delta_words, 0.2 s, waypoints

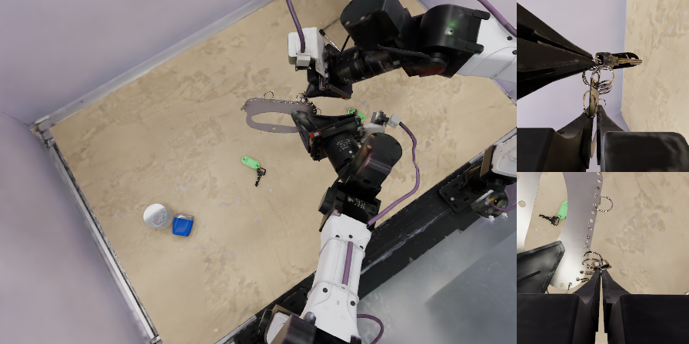R 102 577 309, -71 71 6, 0 -9 100, 2. L 83 585 262, -34 28 90, 11 96 -26, 5. Camera 809, 0 97 24, 100 0 0

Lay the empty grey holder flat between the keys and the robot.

R up 25 away 1 tipleft 2 close 2 L left 6 down 14 near 4 tipnear 4 ccw 1 close 5
